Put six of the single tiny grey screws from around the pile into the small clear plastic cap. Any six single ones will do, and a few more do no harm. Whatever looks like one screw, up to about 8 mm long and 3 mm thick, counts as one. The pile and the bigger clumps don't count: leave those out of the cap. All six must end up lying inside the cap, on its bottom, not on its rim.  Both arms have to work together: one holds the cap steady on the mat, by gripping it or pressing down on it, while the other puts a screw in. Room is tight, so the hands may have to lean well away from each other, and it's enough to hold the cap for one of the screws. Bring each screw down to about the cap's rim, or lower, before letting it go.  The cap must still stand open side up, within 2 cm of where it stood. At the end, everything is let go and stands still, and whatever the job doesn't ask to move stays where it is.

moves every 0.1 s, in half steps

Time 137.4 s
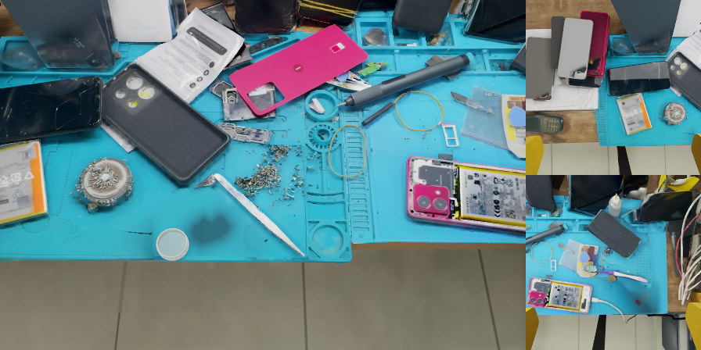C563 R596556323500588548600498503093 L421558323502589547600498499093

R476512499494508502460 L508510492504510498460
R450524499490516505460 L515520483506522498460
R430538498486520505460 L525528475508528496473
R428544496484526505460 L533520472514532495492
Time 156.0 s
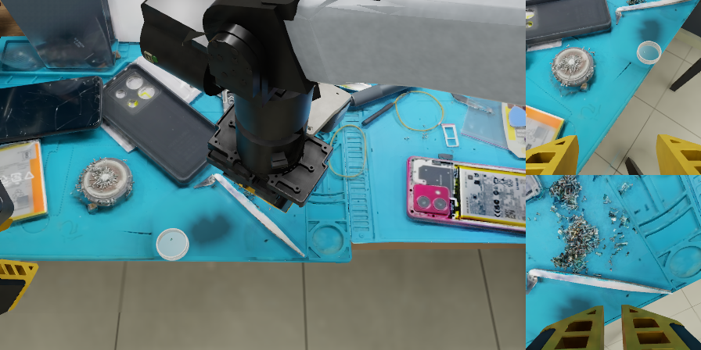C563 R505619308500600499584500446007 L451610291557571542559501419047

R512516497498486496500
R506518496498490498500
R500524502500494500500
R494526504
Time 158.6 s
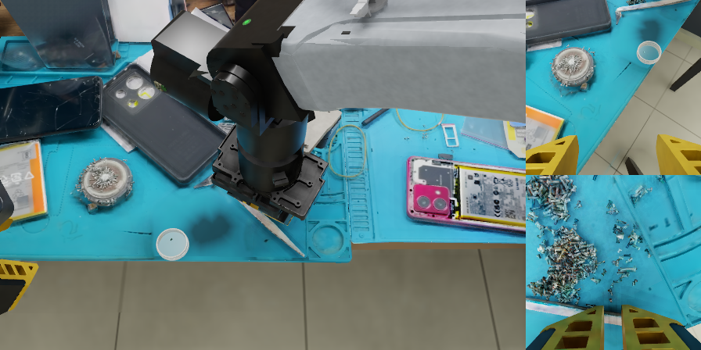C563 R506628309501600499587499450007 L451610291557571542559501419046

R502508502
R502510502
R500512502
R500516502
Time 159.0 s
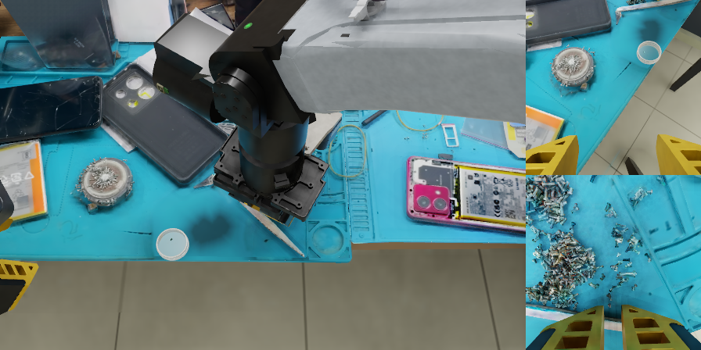C563 R506629309501600499587499450007 L451610291557571542559501419046

R500514500
R500512500
R498508498
R498508498
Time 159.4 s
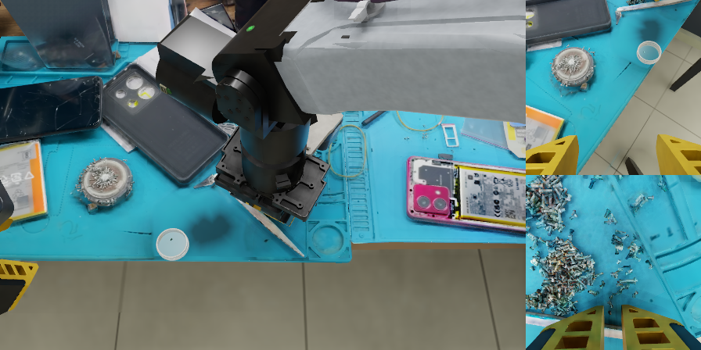C563 R506630309501600499587499450007 L451610291557571542559501419046

R498506498
R498506498
R498506498
R498506498
R500506500
R500506500
R500506500
R500506498
R500506498
R498496494
R495488488
R495488490
R494488492
R494488492
R494488492
R494488492
R494488492
R494494492
R496500494
R496504494
R496504494
R496504494
R496504494
R496504494
R496504494
R496504494
R496504494
R496504494
R496504494
R496504494
R496504494
R496504494
R496504494
R496494494
R496484494
R496484494
R496484494
R496492494
R496496494
R496496496
R496496494
R496496494
R496496494
R496496494
R496496494
R496496496
R496496496
R496496496
R498496496
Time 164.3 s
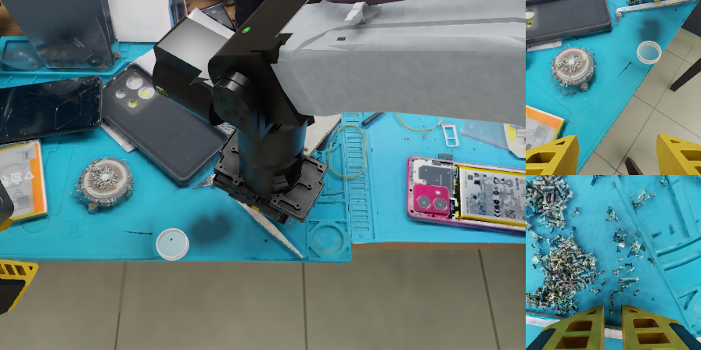C563 R506630309501600499587499450007 L451610291557571542559501419046

hold
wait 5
R498496494
R495494490
R495494490
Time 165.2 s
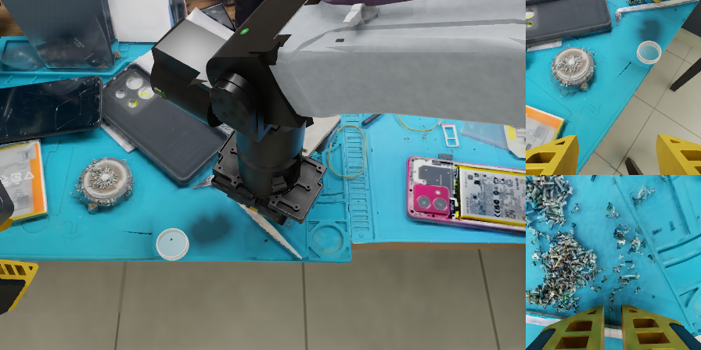C563 R506630309501600499586499450007 L451610291557571542559501419046

R498496492
R500496496
R502496498
R502502498
R502508500
R502508500
R502506500
R502506500
R502506500
R502506500
R502506500
R502506500
R502506500
R502506500
R502506500
R502506500
R502506500
R500504500
R502506500
R502504500
R502504500
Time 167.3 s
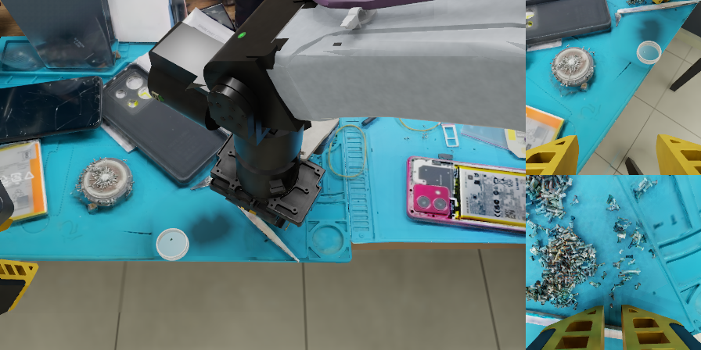C563 R505630308501600499587499450007 L451610291557571542559501419046

R500502500500500500494
R500500500500500500494
R504464498
R504428498
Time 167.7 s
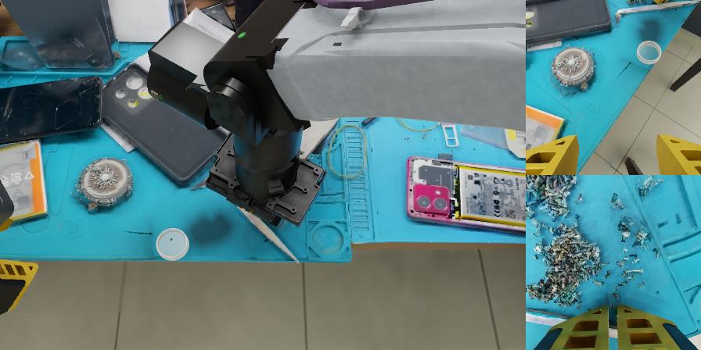C563 R505630308501600499587499450001 L451610291557571542559501419046

R498422496500484500500
R488420499504468502500
R476432493506456502500
R465436488508448502500
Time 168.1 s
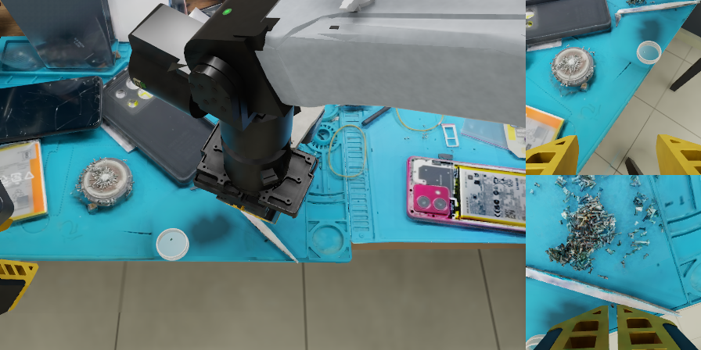C563 R501624306499600498592500461001 L451610291557571542559501419046

R453444487510444503500
R453458485508442502500
R453476485508442498500
R453484487508444496500
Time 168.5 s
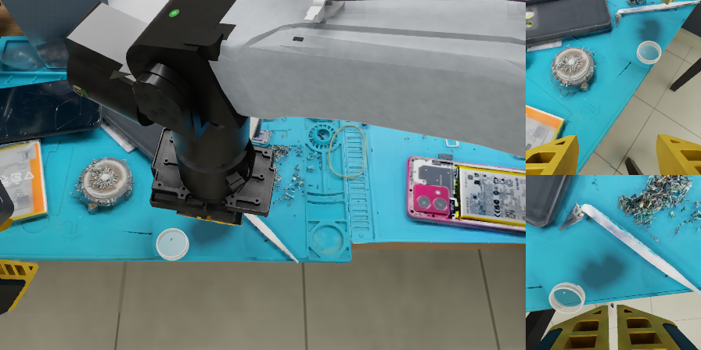C563 R491619302496600500599504487001 L451610291557571542559501419046

R453486487508444498500
R453484489508444498500
R470482496508458498500
R474488499508462500500
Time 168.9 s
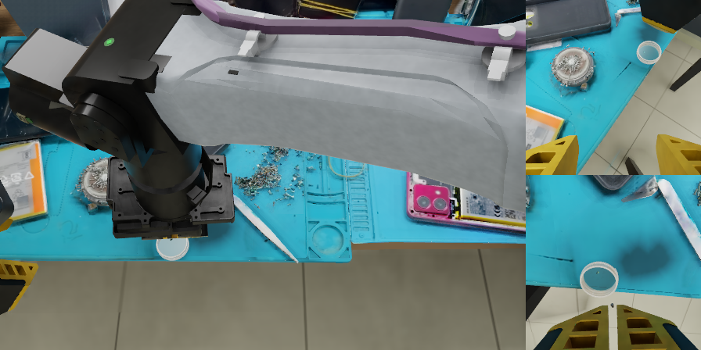C563 R483620299495600500599505510001 L451610291557571542559501419046

R480492499508464498500
R476494501508464500500
R480492503508472500500
R488494507506474500500
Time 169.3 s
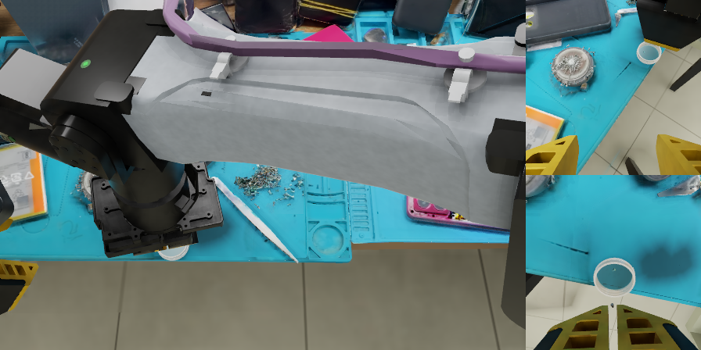C563 R480622297495600499597505523001 L451610291557571542559501419046

R491494511508476502500
R489496513508474502500
R487498513508474504500
R489504513508480504500
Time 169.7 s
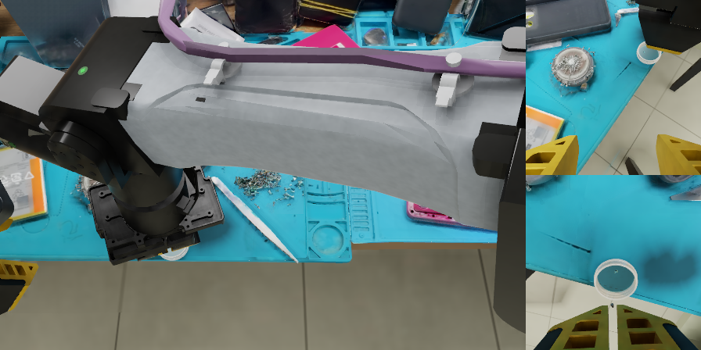C563 R480623296496600499594504533001 L451610291557571542559501419046

R491506515508486504500
R491504515508490504500
R493502514508492504500
R493498514508494504500
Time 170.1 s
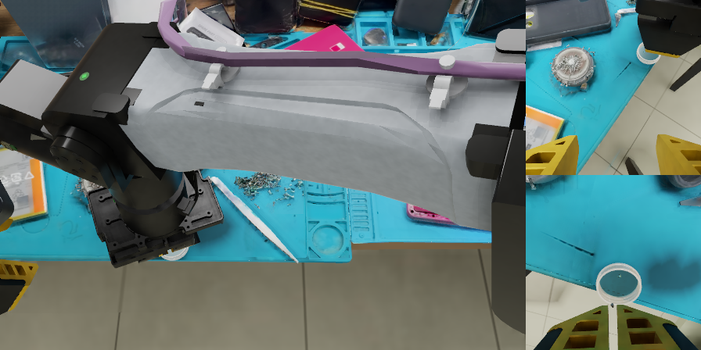C563 R480625296496600499593504536001 L451610291557571542559501419046

R495496514508496504500
R495494514508496504500
R493492514508496504500
R493490512506496504500
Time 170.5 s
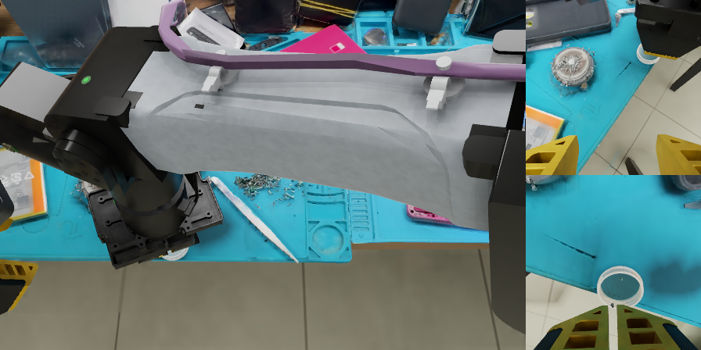C563 R480625297495600499593505537001 L451610291557571542559501419046

R497492510506498502500
R499492510
R499492510
R498492508
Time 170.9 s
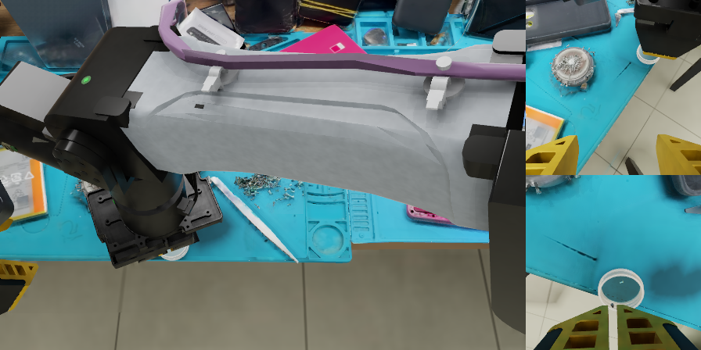C563 R479625297495600500592505538001 L451610291557571542559501419046

R498492506
R498492506
R496492504
R496492502
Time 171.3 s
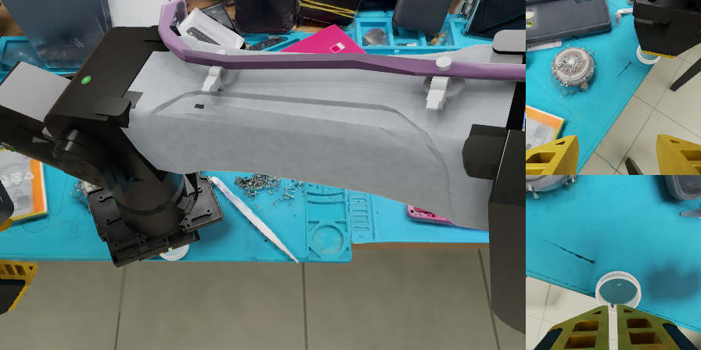C563 R480625298495600502592504538001 L451610291557571542559501419046

R496492502
R498492502
R498494502
R500496500
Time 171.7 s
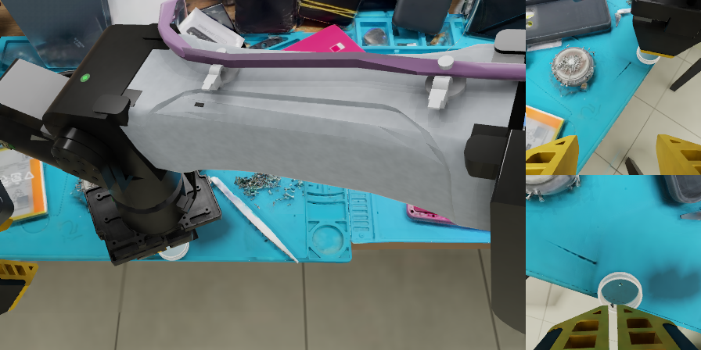C563 R479625298495600502592504538001 L451610291557571542559501419046

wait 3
R502504500
R504510500
R504516500
R504520500
R506526498
